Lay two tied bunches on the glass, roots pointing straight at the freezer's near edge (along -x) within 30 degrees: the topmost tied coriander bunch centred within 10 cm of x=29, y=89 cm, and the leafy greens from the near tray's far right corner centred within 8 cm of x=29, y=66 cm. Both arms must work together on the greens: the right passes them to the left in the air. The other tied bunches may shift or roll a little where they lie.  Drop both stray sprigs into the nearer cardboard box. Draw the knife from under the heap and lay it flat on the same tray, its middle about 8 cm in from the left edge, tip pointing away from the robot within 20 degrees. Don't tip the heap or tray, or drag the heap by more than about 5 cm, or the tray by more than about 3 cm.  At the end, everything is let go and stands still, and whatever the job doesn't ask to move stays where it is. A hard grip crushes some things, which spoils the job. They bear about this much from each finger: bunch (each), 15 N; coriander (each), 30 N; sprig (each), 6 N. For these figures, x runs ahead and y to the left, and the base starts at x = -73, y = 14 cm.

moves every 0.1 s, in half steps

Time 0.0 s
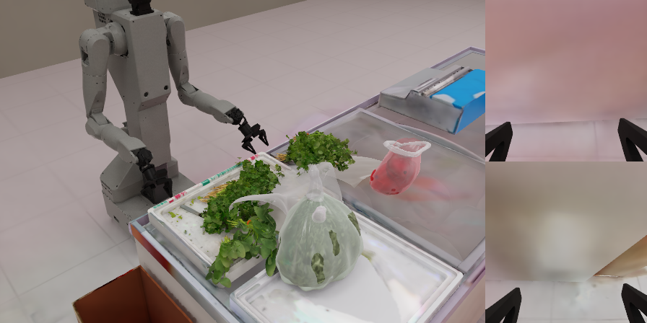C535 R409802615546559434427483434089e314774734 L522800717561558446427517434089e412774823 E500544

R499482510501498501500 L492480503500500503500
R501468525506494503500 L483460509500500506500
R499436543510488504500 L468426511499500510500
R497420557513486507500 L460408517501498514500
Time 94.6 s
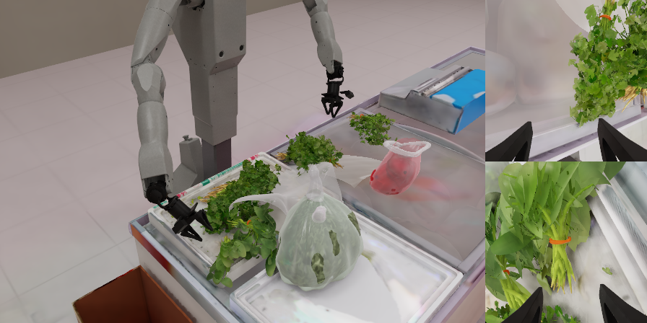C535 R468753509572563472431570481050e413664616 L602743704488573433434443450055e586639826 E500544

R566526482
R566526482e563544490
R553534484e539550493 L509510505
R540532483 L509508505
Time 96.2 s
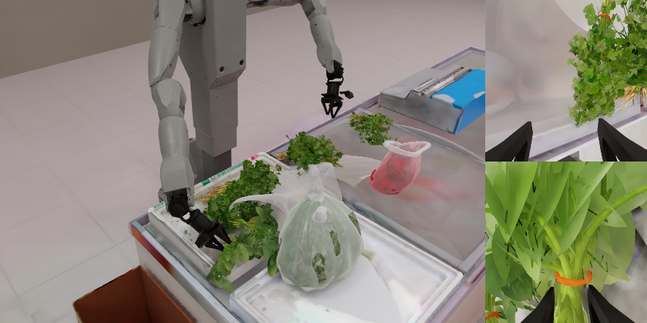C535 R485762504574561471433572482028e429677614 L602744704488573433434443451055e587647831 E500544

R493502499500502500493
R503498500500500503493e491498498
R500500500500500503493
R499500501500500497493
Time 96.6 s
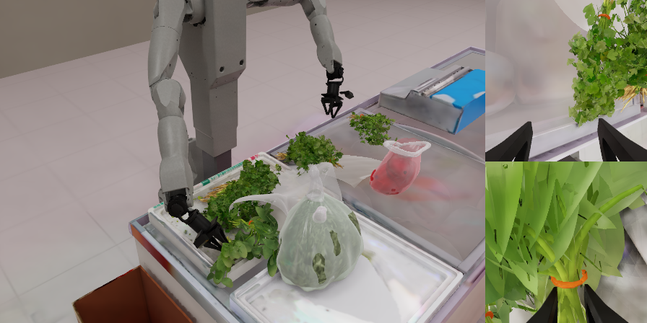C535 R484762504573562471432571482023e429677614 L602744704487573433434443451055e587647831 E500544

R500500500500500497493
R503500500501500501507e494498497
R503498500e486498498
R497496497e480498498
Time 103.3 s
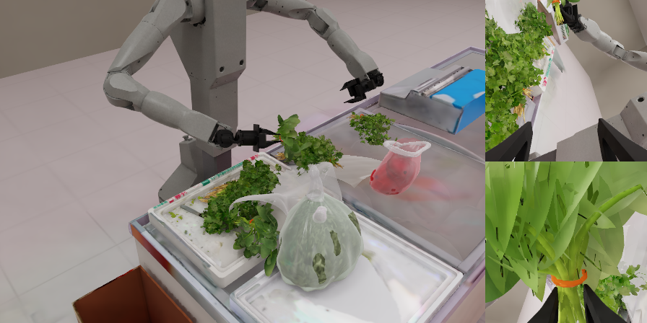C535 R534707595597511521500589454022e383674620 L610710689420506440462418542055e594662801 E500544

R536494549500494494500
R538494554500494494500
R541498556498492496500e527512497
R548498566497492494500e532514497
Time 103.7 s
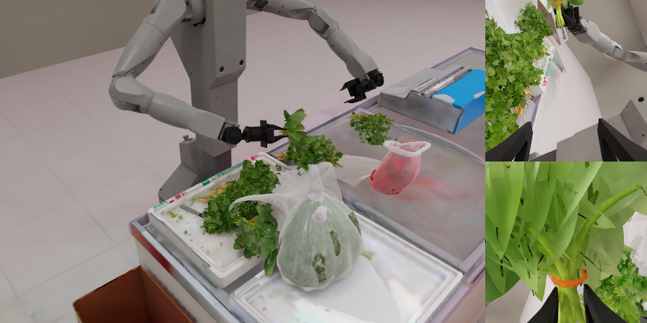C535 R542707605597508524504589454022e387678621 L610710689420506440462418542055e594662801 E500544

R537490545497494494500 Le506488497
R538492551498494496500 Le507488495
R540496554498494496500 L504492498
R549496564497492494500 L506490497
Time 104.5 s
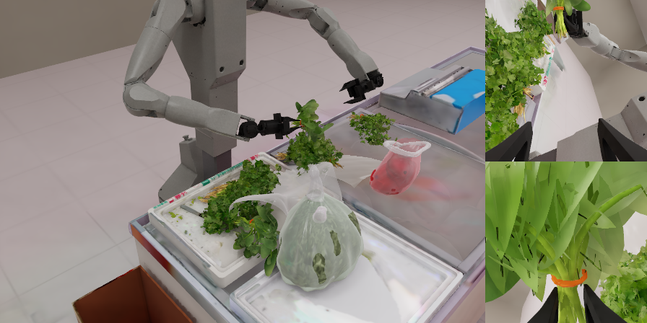C535 R556708623595505531511587452022e399685622 L609711689420507441462418542055e595661800 E500544

R537494548498496496500
R539492549498496496500
R545498555497496494500
R553500560497494494500
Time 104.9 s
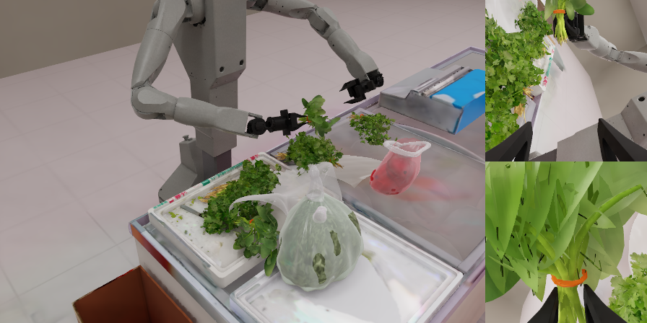C535 R564707631594502533515586451022e405689624 L609711688420507441462418542055e595661800 E500544

R539496549498494496500
R538494551498494496500
R543500553
R553500557498496496500
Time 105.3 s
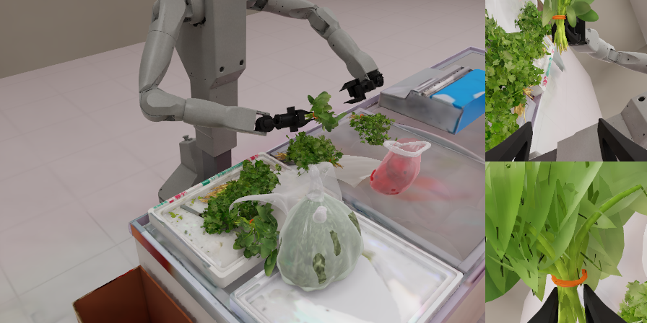C535 R572708640594501535517586451022e413692626 L609711688420507441462418542055e595661800 E500544

R540496548498496496500e543506504
R540490551500494494500e543504504 Le506488497
R545494552497494494500 Le506488497
R553496554497496494500 L501494499
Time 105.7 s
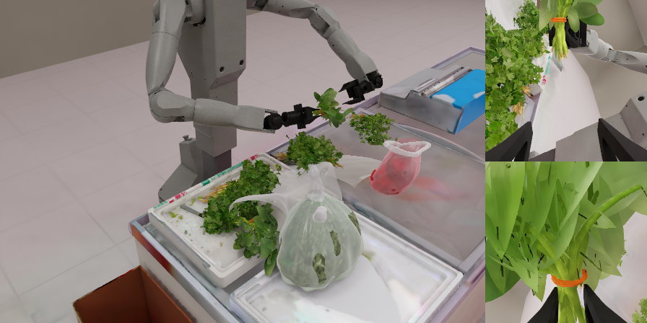C535 R580709649593499538521585451022e421694628 L608711688420506441463417542055e595660800 E500544

R539494547 L504492498
R539490552500496494500
R545500555498496496500 L497506503
R552504559498496496500
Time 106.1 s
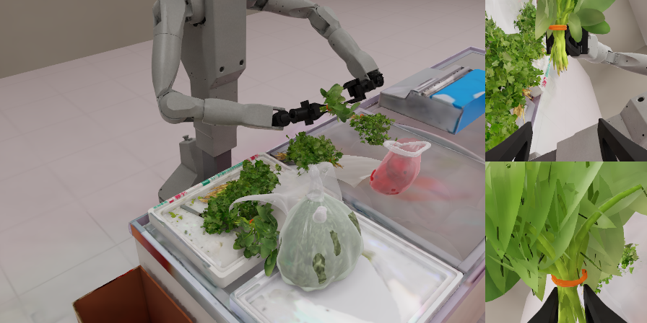C535 R588708657592497539524584451022e429697631 L609710688420506441462418542055e595660800 E500544

R537496548
R535490551498494496500
R534496545497494497500
R537498540
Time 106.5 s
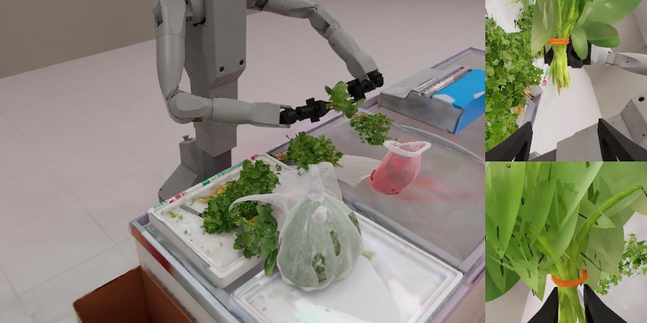C535 R594709666591497542526583451022e437699635 L609711688420507441462418542055e595660800 E500544

R531494537498498496500
R524494539
R514496523
R511498518e515494498
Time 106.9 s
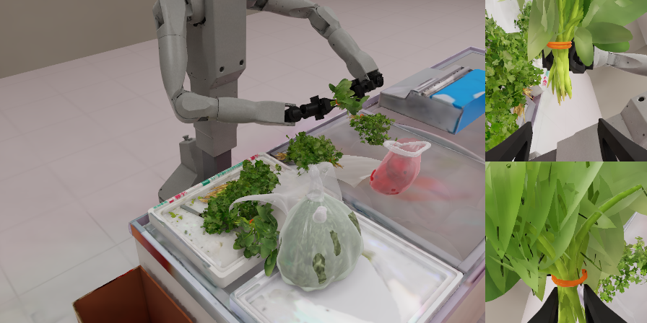C535 R599708670590495542528583451022e442699637 L609711688420507441462418542055e595660800 E500544

R511500518499498499500e515494498
R515494514
R513494518498496496500
R512494519
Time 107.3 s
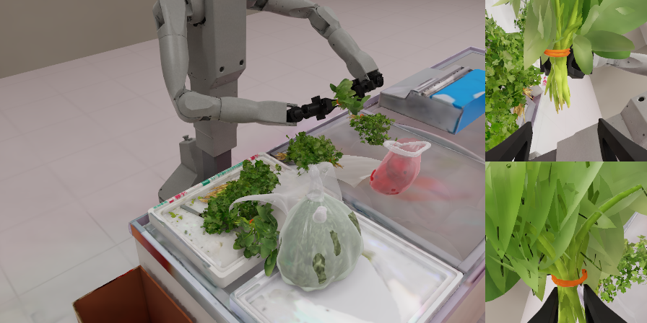C535 R601709672590495544529582451022e444699637 L609711688420507441462418542055e595660800 E500544

R512496519
R509498517 Le506488497
R505498513 Le506488497
R502498510 L504494498
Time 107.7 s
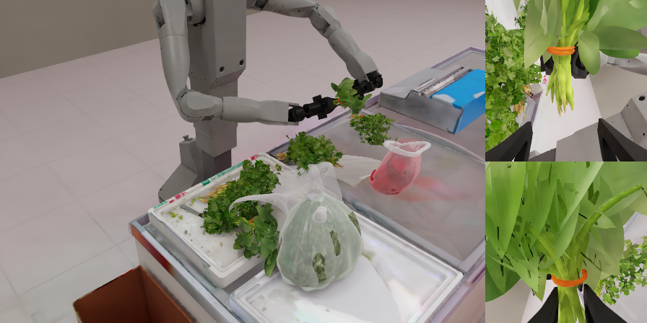C535 R602709674590494544529582451022e446699638 L609711689420507441462418542055e596659799 E500544

R499498507 L504492498
R500498506
R500498506 L497504503
R500498506
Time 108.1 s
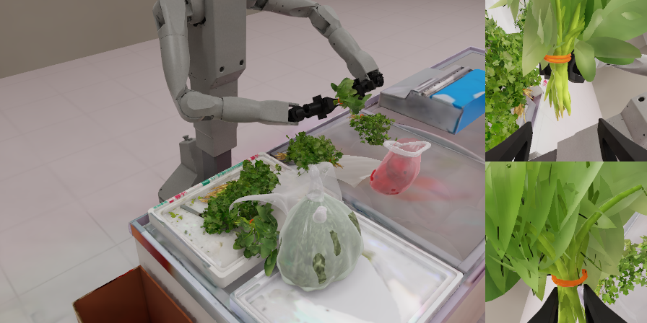C535 R602709674590494544529582451022e446699638 L609710688420507441462418542055e596658799 E500544

R500498503
hold
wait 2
L488500489
L477502481
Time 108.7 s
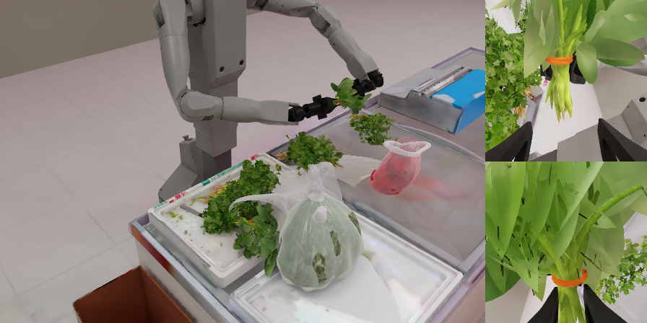C535 R602709674589494544529582451022e446699638 L608711688420507440461418542055e596659799 E500544

L463504472
L455504466
L455508466499502501500
L458504469
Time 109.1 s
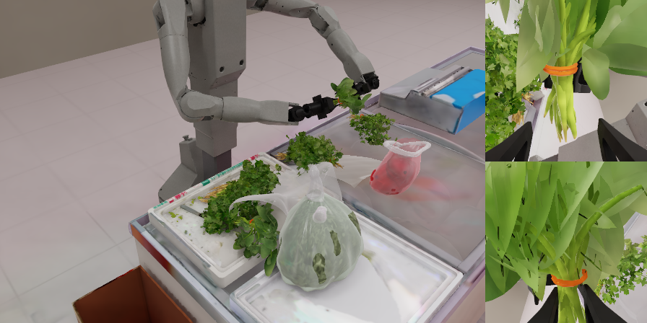C535 R602709674589494544530582451022e446699638 L602712683420507440461418542055e596659799 E500544

L469502477
L475500483
L480500484
L480502484
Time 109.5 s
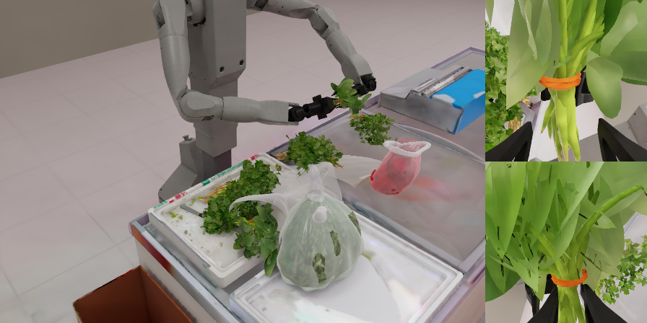C535 R602709674589494544530582451022e446699638 L598712680420507440461418542055e596660798 E500544

L481500485
L482500487
L484500488
L481500488
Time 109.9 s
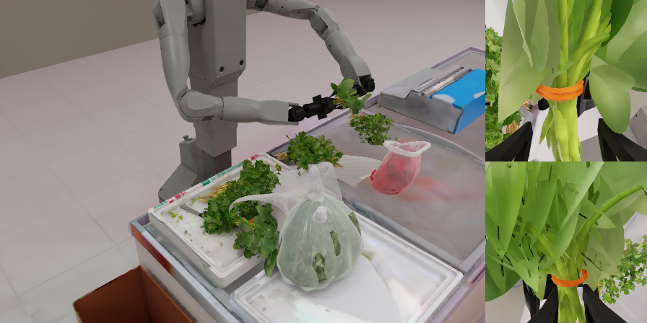C535 R602709674589494544530582451022e446699638 L596713678420507440461418542055e595661797 E500544

L480500487
L484500491500502500495
L491498495500502500495
L496498496500500500493
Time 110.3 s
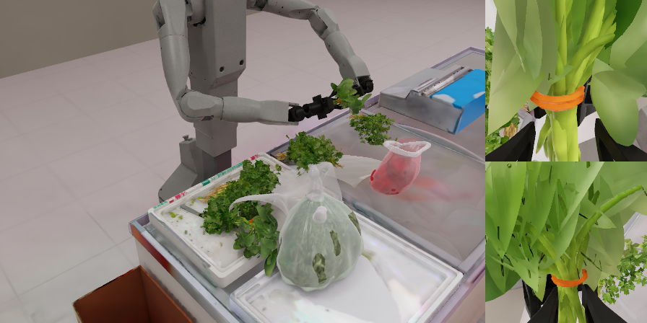C535 R602709674589494544530582451022e446699638 L594713677420507441461418542049e595661797 E500544

L496500496500500500493
L497500497500500500493
L497498497500502500493
L497498497500502500493
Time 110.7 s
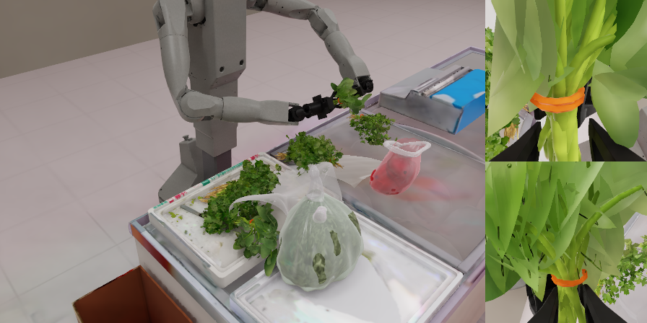C535 R602709675589494544530582451022e446699638 L594713677420507441461418542038e595661797 E500544

L497498497500500500493
L497500497500500500493
L500498500500500500493
L500498500500500500493
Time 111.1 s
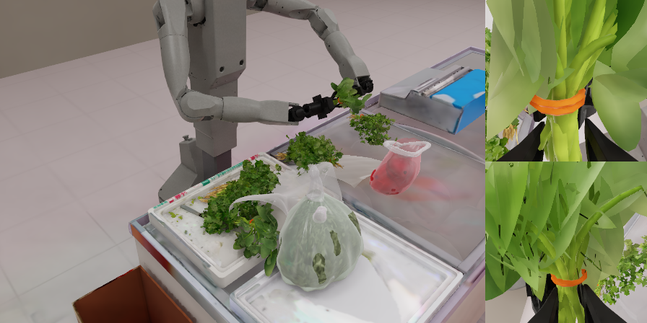C535 R602709674589494544530582451022e446699638 L594712677420507441462418543033e595661797 E500544

L500500500500500500493
L500500500500500500495
L501500499500500500495
L499500499500500500507
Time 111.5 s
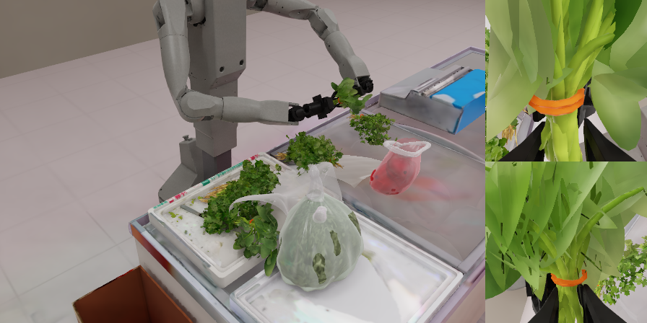C535 R602709674589494544530582451022e446699638 L594712677420506441462418543032e595661797 E500544

hold
hold
hold
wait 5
R500498500500500500517
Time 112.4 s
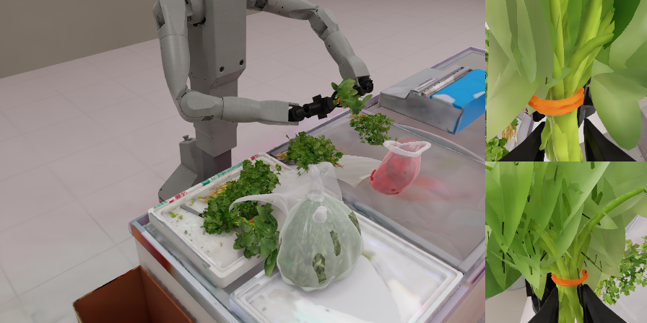C535 R602709674590494544530582451024e446699638 L594712677420506441462418543032e595662797 E500544

R500498500500500500517
R499496501500500500512
R497494506
R499494507
R500494506
R500494506
R500494506
R500494506
R500494506
R500494506
R500496506
R500496506
R499496504
R499496504
R499496504
R500496503
R500496503
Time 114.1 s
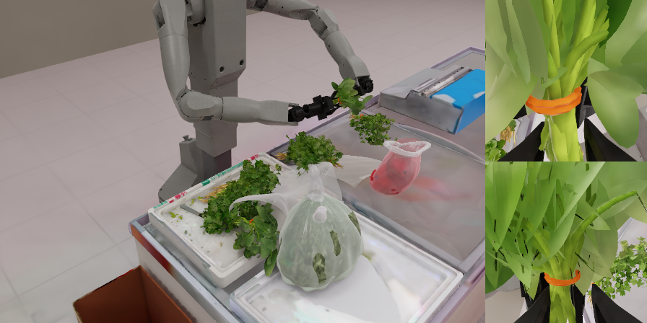C535 R602710673590495543529581449036e445699637 L594712676419505441463418544032e595662797 E500544

R500496503
R500496503
R500496503
R500496503
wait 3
R483498492500500500505
R467500480500500500505 L499498501
R442502468501500499510
R427506458500500500509 L510504501
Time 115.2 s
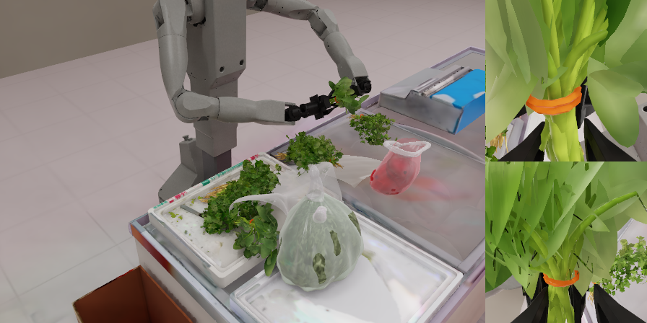C535 R596707672590494544530581450042e441699636 L590711675418506443463418545031e595662796 E500544

R432510459500500500506 L521508503
R438522446495506506500 L519492512499498504507
R440536426492512512500 L502478510495502509507
R434534421492512514500 L497482503495502506500
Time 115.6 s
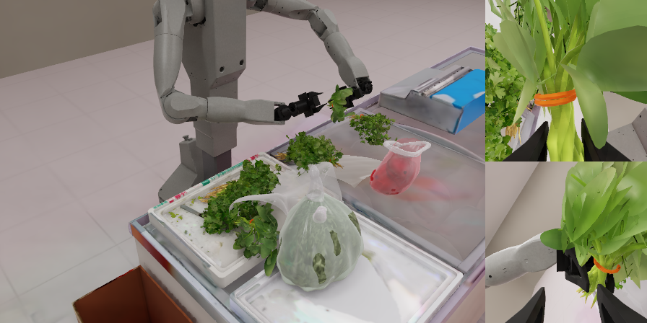C535 R584704671588491547534581452046e429697631 L593714676420508441461418542027e595662796 E500544

R434538409489514517500 L506498505500498503500
R433538411488512516500 L516512509504496501500
R431534415488512516500 L520522513506494500500
R453534430491512513500 L515516511504496501507
